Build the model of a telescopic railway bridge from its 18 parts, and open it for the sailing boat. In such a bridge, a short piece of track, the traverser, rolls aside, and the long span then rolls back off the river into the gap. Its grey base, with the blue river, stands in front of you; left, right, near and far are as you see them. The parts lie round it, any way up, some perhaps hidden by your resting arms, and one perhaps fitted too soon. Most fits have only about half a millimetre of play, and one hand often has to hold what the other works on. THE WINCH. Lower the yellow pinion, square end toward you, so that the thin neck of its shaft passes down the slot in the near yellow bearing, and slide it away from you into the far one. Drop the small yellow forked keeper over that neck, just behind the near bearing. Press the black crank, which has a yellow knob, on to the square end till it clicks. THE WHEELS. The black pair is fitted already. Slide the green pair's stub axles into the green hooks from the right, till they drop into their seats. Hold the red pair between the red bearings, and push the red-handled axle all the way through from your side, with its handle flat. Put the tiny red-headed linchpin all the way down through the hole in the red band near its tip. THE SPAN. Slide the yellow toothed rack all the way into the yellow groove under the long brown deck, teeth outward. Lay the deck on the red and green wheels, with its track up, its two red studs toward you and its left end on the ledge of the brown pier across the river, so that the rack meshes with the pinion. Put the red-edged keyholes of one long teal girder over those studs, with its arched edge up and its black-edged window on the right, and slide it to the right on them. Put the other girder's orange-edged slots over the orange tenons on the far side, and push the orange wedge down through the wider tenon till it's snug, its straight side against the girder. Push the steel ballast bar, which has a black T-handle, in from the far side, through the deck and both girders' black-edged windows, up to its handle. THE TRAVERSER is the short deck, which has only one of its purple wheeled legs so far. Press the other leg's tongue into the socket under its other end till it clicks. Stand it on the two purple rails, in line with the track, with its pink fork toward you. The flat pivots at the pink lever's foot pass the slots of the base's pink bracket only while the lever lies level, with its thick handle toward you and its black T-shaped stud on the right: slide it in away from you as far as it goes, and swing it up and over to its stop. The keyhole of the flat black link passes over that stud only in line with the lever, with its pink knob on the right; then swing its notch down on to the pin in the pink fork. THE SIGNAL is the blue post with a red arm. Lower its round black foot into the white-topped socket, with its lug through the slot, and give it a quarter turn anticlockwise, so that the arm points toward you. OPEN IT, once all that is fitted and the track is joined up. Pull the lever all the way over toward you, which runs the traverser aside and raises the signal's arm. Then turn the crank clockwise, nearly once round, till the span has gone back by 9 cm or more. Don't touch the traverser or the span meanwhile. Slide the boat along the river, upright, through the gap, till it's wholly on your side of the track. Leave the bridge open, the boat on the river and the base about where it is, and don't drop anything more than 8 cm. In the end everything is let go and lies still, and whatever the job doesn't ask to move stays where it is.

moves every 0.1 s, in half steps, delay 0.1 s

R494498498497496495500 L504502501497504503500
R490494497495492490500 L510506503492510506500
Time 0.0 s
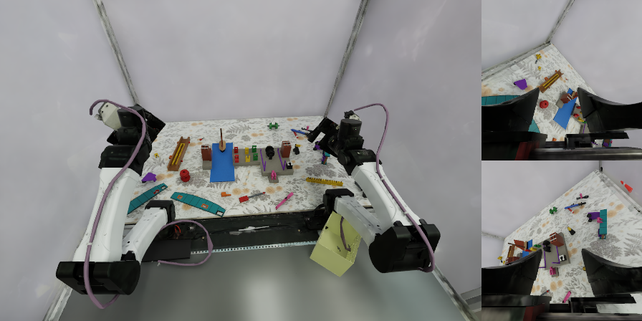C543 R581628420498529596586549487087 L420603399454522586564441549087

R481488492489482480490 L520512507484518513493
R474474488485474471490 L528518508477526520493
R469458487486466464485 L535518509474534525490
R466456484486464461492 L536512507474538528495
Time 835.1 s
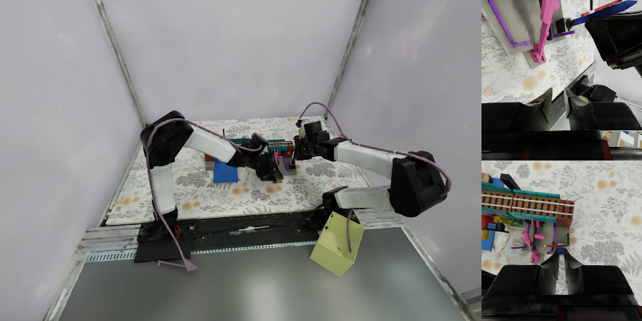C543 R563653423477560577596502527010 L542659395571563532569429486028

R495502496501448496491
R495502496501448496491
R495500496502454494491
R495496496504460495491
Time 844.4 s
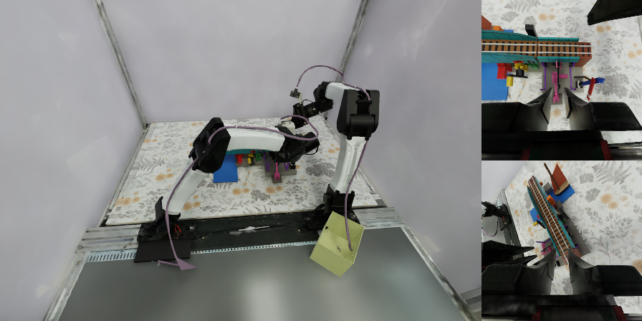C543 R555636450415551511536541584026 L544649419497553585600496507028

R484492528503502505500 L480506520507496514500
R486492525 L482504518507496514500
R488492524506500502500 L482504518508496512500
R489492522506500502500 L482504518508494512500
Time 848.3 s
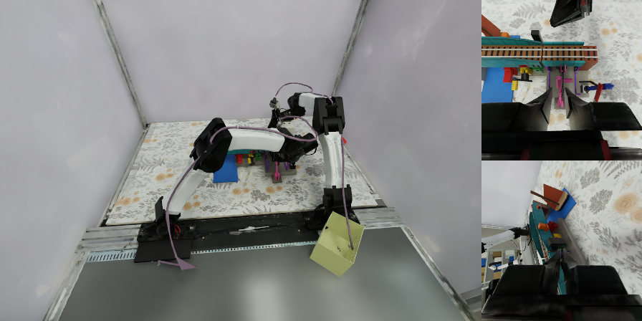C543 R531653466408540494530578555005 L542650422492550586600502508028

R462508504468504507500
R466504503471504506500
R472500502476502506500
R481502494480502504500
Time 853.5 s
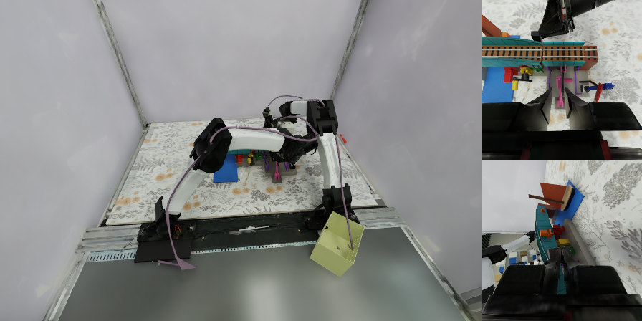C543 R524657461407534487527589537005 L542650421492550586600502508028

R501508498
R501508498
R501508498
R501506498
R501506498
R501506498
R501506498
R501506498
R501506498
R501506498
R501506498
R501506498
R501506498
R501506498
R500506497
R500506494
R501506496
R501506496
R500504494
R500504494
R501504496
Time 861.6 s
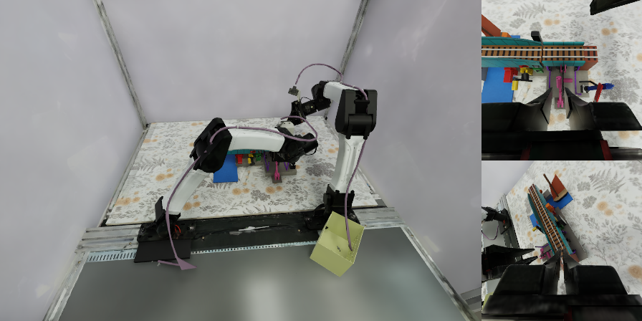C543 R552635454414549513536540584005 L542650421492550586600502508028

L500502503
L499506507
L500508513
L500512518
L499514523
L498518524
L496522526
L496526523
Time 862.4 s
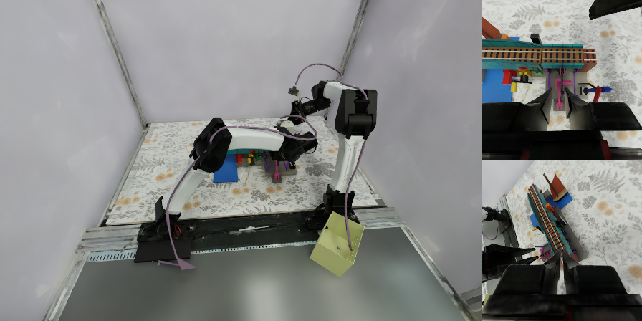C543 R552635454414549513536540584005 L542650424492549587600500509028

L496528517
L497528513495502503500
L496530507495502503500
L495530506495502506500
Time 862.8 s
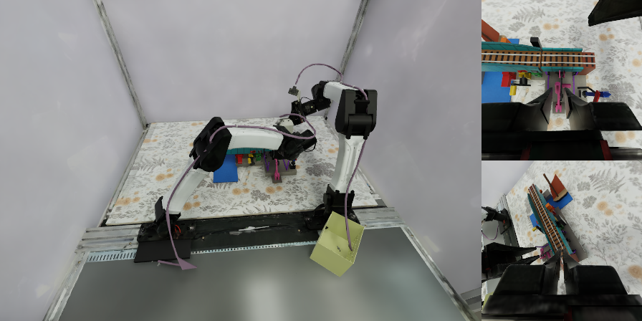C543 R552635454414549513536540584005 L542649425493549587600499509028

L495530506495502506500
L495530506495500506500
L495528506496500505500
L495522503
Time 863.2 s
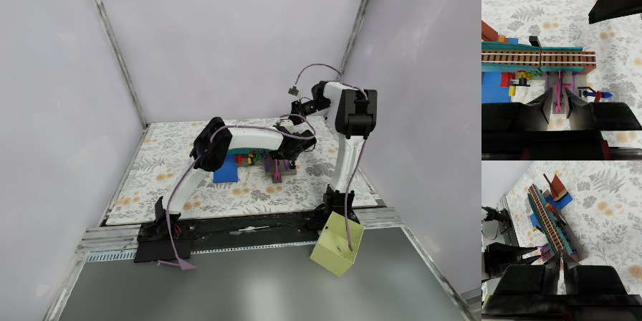C543 R552635454414549513536540584004 L542651426492550586600501509028

L496512502
hold
hold
hold
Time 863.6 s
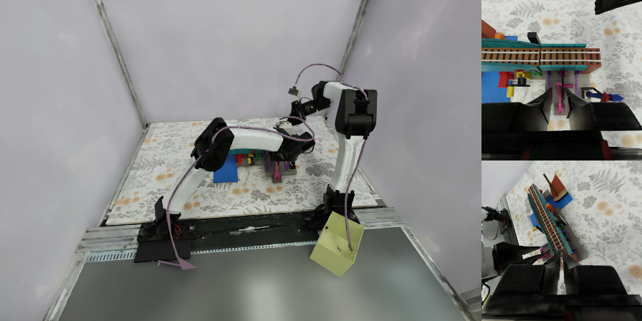C543 R552635454414549513536540584004 L542653426492551586600501508028

L500496500
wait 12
L499498502
L498500506
L498502509
L497502510
L497502510
L499502507
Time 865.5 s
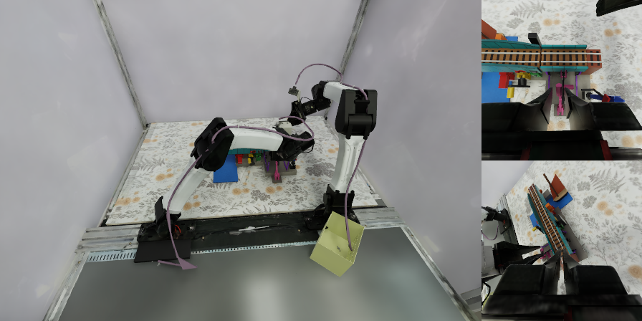C543 R552635454414549513536540584004 L541653427491551586600502509028

L502502504
L503502503
L503502503
L503502503
L503502503
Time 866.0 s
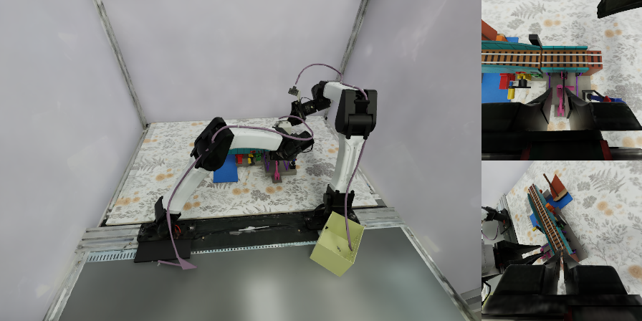C543 R552635454414549513536540584004 L541653427492551586600502509028

L502504501
hold
L499506502
L500506503
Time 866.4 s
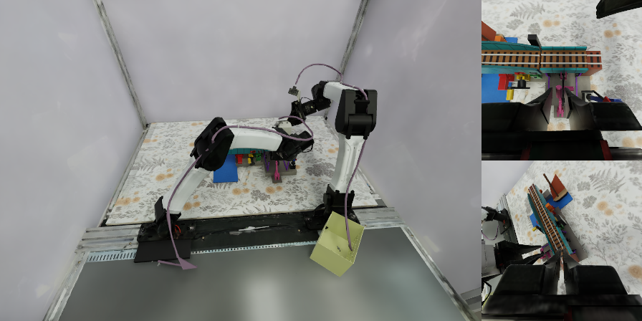C543 R552635454414549513536540584004 L541654427492550586600501508028

L500506506
L502508507
L502508504
L502508501
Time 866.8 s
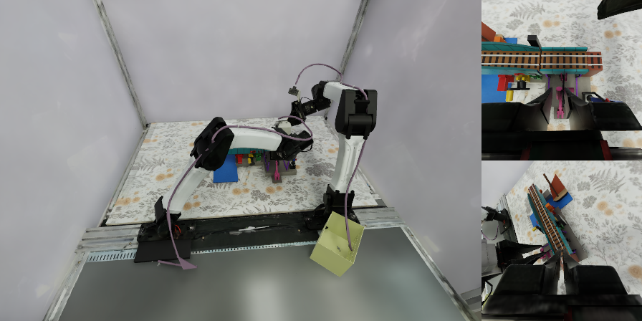C543 R552635454414549513536540584004 L541654428492550586600501509028

L500508500
L501508498
L501508498
L501506498
L500506500
L500506500
L500506500
L500506500
L500504500
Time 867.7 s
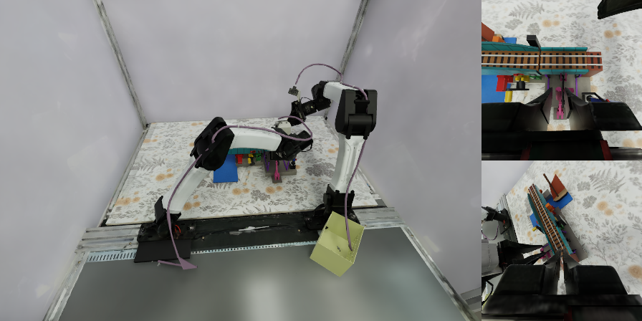C543 R552635454414549513536540584004 L541655428492551586600501508028

hold
hold
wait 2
L500498500500500500495
L500498500500500500495
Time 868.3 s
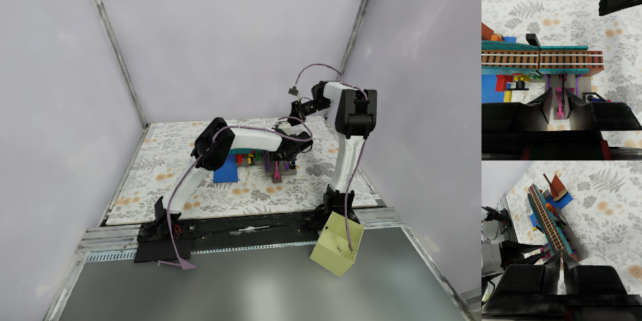C543 R552635454414549513536540584004 L541655428492551586600501508027

L500498500500500500495
L500498500500500500495
L500498500500500500495
L500498500500500500495
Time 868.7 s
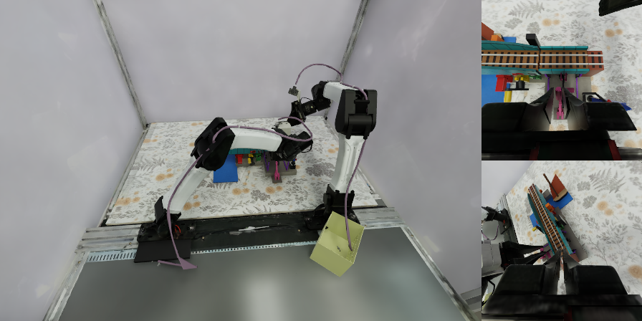C543 R552635454414549513536540584004 L541655428492551586600501508020

L500498500500500500495
L500498500500500500495
L500498500500500500495
L500498500500500500495
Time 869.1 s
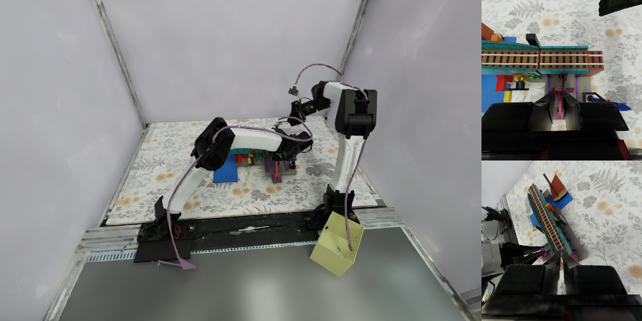C543 R552635454414549513536540584004 L541655428492551586600501508014

L500498500500500500495
L500498500500500500495
L500498500500500500495
L500498500500500500495
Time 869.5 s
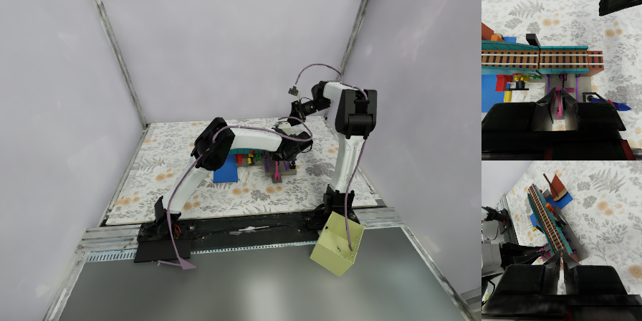C543 R552635454414549513536540584004 L541655428492551586600501508013

L500498500500500500508
hold
hold
hold
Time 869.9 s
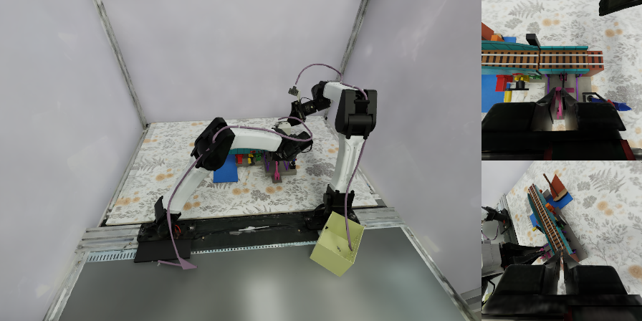C543 R552635454414549513536540584004 L541655428492551586600501508013

L501494496
L501492490
L502488486
L502488486
L503484481
L503482479
L502478476
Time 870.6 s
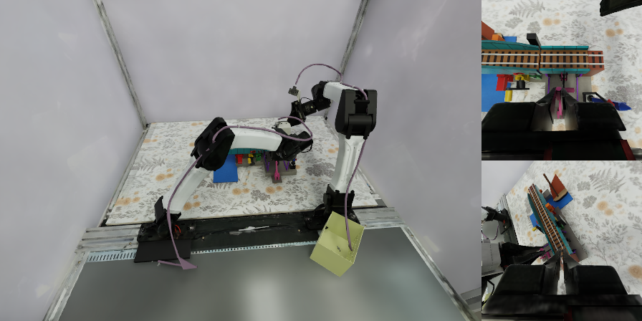C543 R552635454414549513536540584004 L541655428492551585600501509013

L501478474
L501476472
L500476469
L500474466
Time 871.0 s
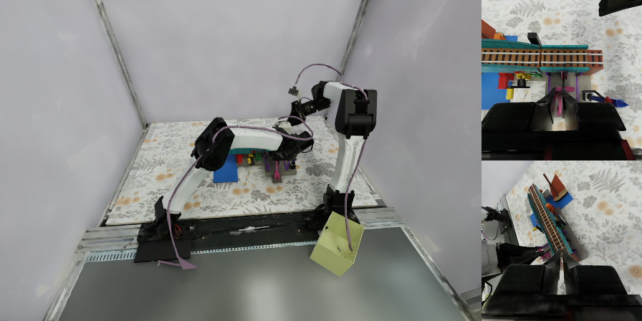C543 R552635454414549513536540584004 L541654427491551585600501509013

L500474463
L501474462
L503474460
L502474457
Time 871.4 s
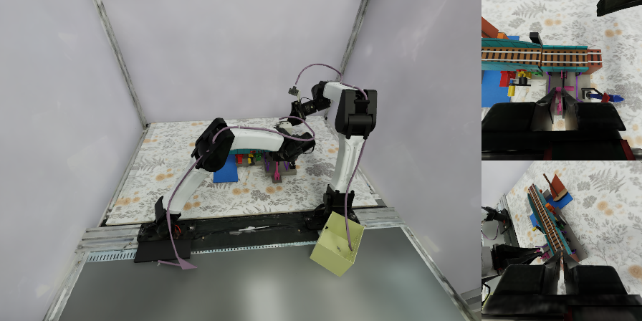C543 R552635454414549513536540584004 L541653425490550586599502510013

L502474454
L502474454
L502476452
L503476450497506497500
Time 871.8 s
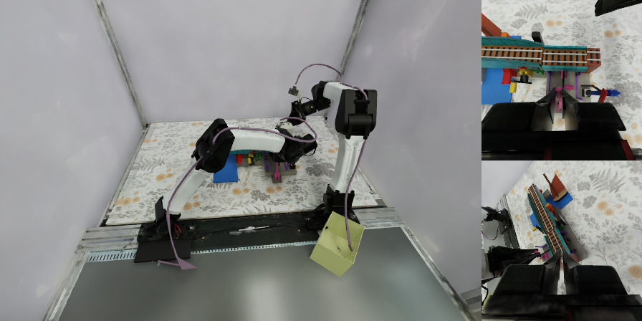C543 R552635454414549513536540584004 L541652423489549587599502511013

L503478450497506497500
L502478452496504499500
L499480452
L499482455
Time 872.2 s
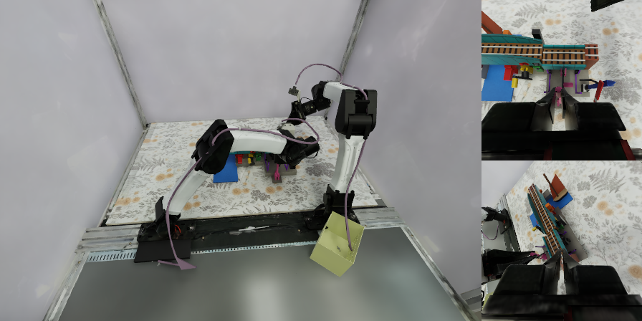C543 R552635454414549513536540584004 L542651420490549587599502510013

L499482455
L499484455
L499486455
L499486455497504497500
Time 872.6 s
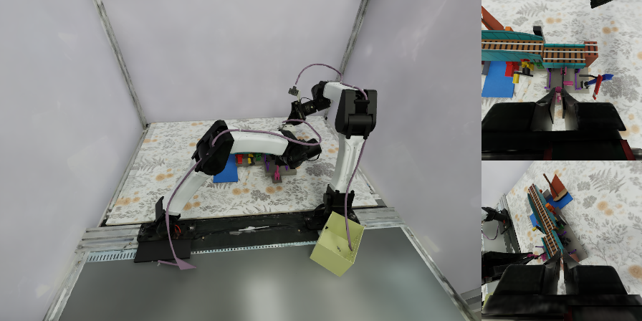C543 R552635454414549513536540584004 L542650417490548587599502511013

L501486453496504499500
L501488453494504498500
L498490453494504498500
L498490453494504498500
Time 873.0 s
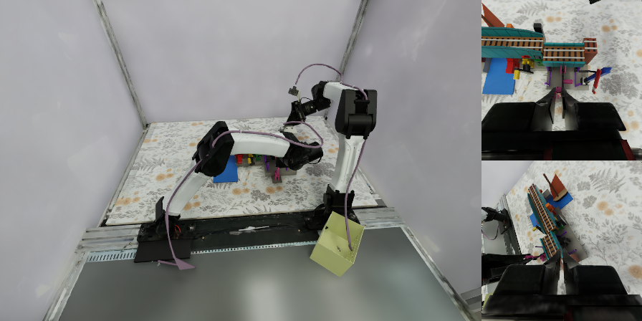C543 R552635454414549513536540584004 L543650414490548587599502510013

L499492455494504498500
L498492453496504499500
L498494453
L497496455
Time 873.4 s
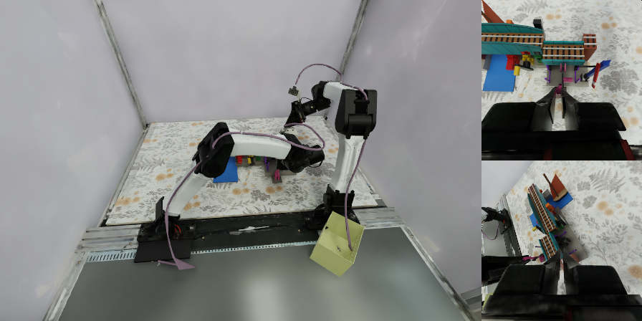C543 R552635454414549513536540584004 L543651411490548587599503510013

L497496458
L495498459
L495498459
L497500458
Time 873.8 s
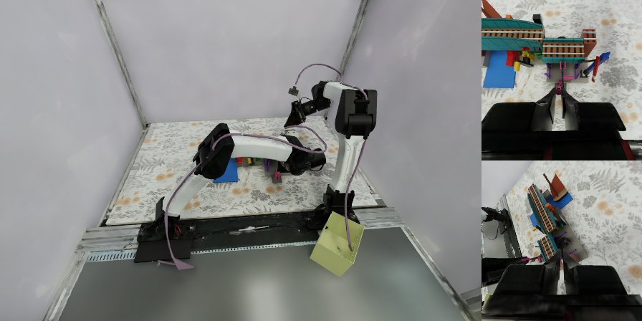C543 R552635454414549513536540584004 L543651408491549587600502509013

L497502458
L497502461
L497504461
L496506462
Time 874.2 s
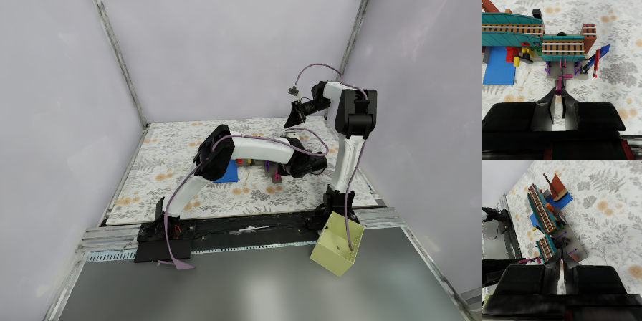C543 R552635454414549513536540584004 L543651405491550586600502509013

L497508461
L497512461
L499514462
L497514466
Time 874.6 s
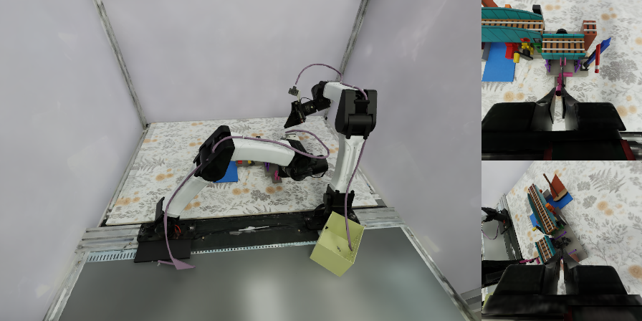C543 R552635454414549513536540584004 L544652402491550586600501509013

L496512470
L497510473
L497510476
L497510476
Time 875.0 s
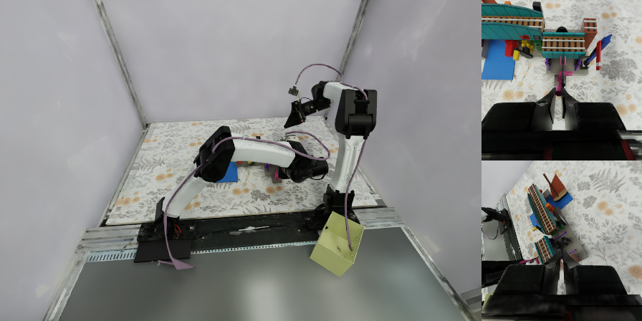C543 R552635454414549513536540584004 L543652401491550586600501510013

L497510476
L497510476
L497508479
L500500500
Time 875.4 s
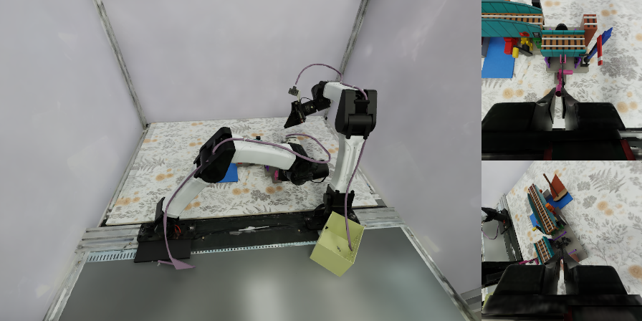C543 R552635454414549513536541584004 L544654398492550586600502508013

L500500500
hold
hold
L500500500
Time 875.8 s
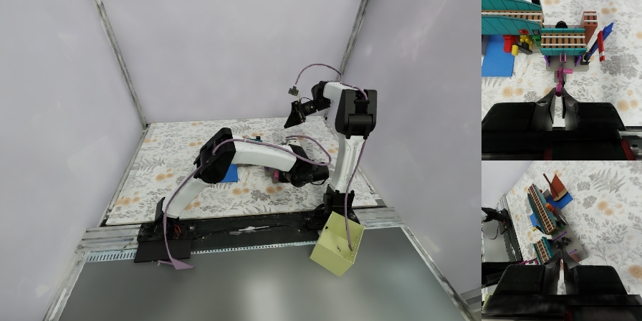C543 R552635454414549513536541584004 L544654398492550586600501509013

L501502498
L500502497
L501504496
L501504496
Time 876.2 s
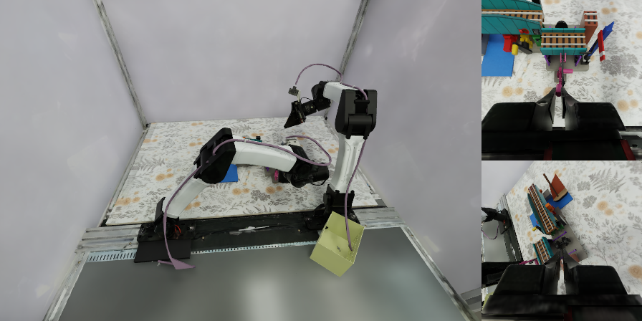C543 R552635454414549513536541584004 L544654398492550586600501509013

L500506494
L501506493
L501506493
L501508493
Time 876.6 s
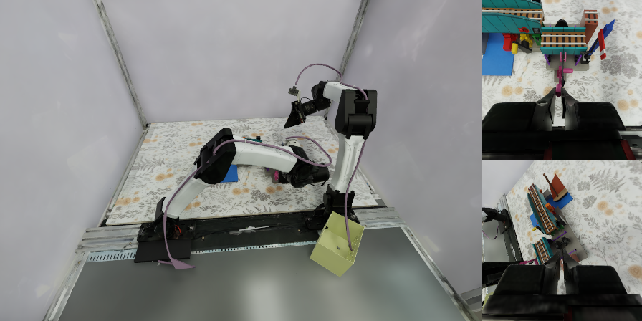C543 R552635454414549513536541584004 L544655397492550586600501509013

L501508493
L501508493
L501508493
L501508493
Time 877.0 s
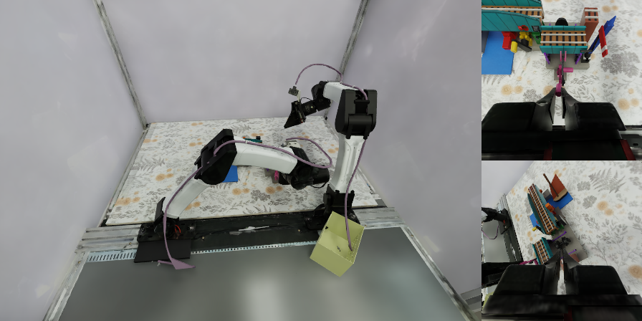C543 R552635454414549513536541584004 L544655397492550586600501509013

L501508493
L501510493
L499510492
L501510493
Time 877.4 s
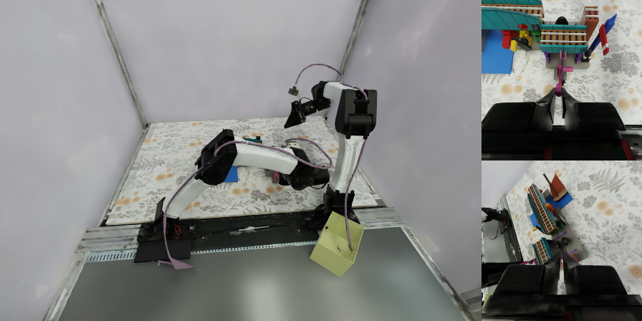C543 R552635454414549513536541584004 L544656396492550586600501509013

L501510493
L501510493
L501510493
L501510493
L501510493
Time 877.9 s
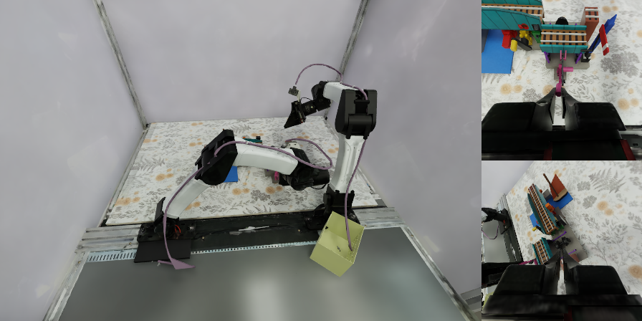C543 R552635454414549513536541584004 L544656396492549587600501509013

L500508494
L500508494
L500508494
L500508494
L500500500500500500500
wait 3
L500500500500500500518
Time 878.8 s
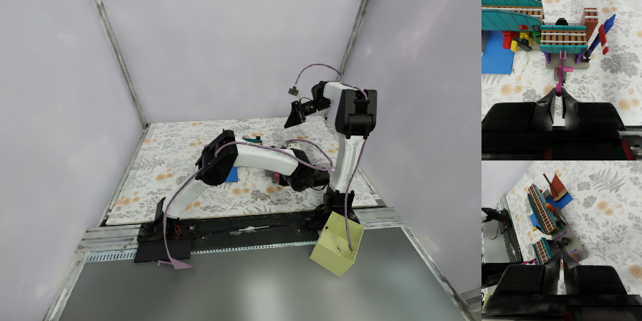C543 R552635454414549513536541584004 L544656396491549587600501509013

L500500500500500500518
L500498503500500500514
L496494517
L492490525504494498500
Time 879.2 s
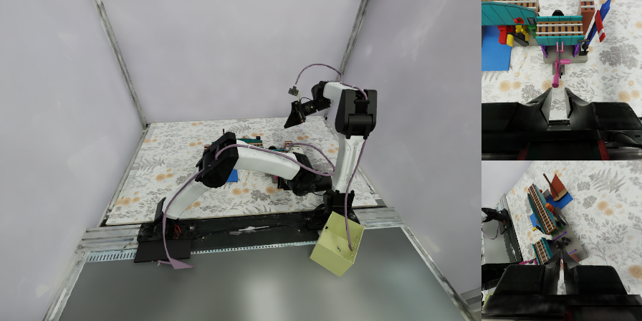C543 R552635454414549513536541584004 L545657392494550586600502506030

L492490525504494498500
L494490519504496498500
L498490511
L502490504
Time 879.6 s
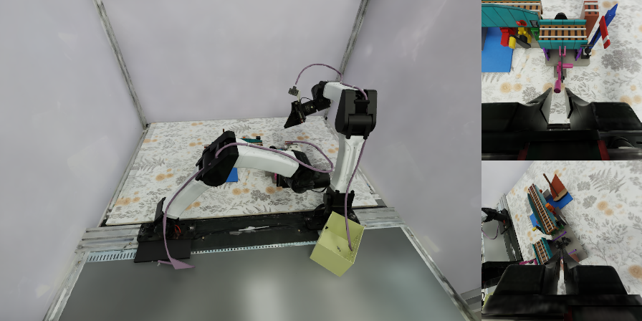C543 R552635454414549513536541584004 L544657395492550586600502508030

L503490503
L503492503
L503492503
L502492501
L502494501
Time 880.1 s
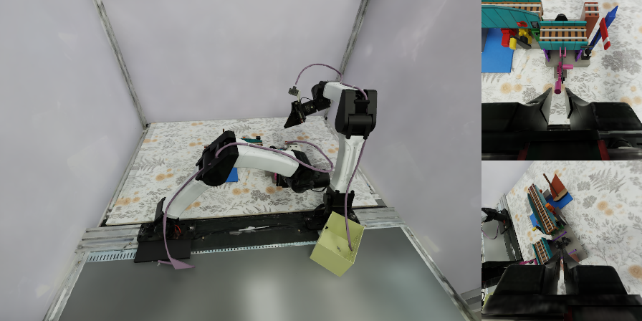C543 R552635454414549513536541584004 L544657395492549587600502508030

L501494498
L501496498
L501496498
L501496498
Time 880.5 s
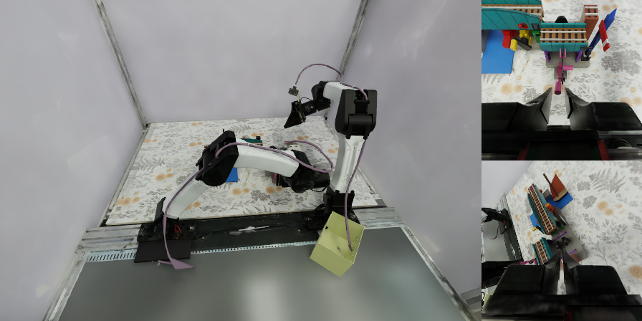C543 R552635454414549513536541584004 L544656395491549587600503508030

L501496498
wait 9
L501488498
L500480500
L499464502500498497500
L498446506
L495434512498496487500
L488428516497496479500
L467438532494494474500
L447458547489494472500
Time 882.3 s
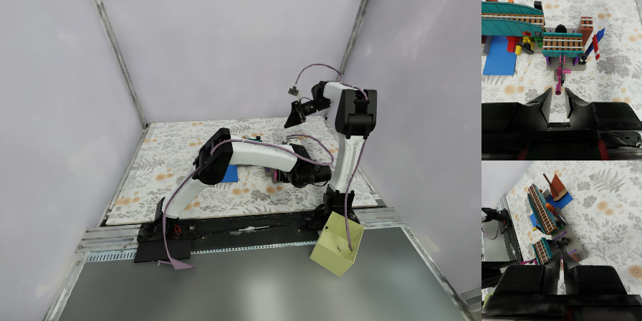C543 R552635454414549513536541584004 L542647396494548587600496509030

L434494552489498480500
L438520547487502484500
L449536538489508488500
L457540532493510486500
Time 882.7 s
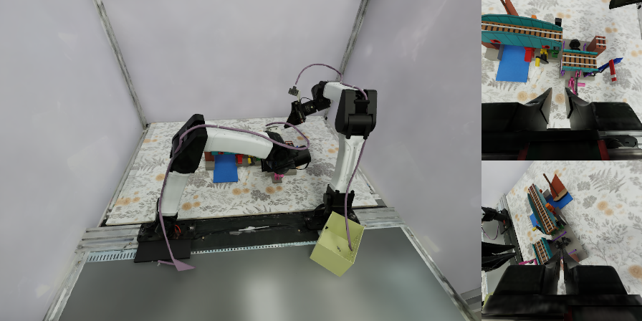C543 R552635454414549513536541584004 L527646404493551586599492512030

L457538532497510482500
L459530533498510477500
L485516527500508479500
L496508526501508474500
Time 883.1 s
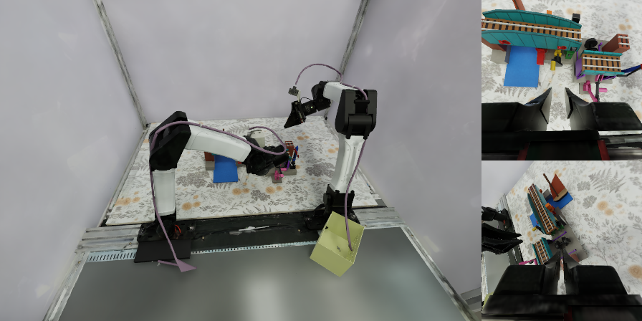C543 R552635454414549513536541584004 L514651408496552586599490511030

L503508521504506474500
L489518519502506476500
L494510519501504477500
L507504522501506477500
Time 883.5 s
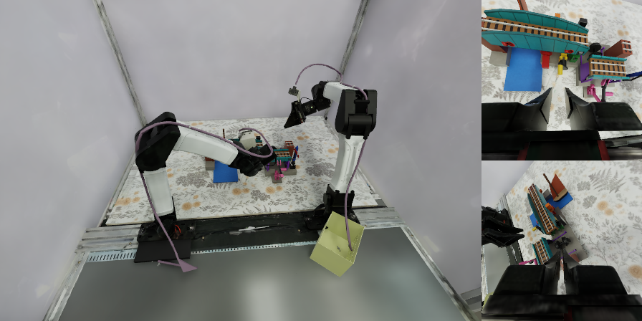C543 R552635454414549513536541584004 L509653410500549587598483510030

L516504521500506482500
L513512522500506484500
L513512522499506486500
L516512521498506487500
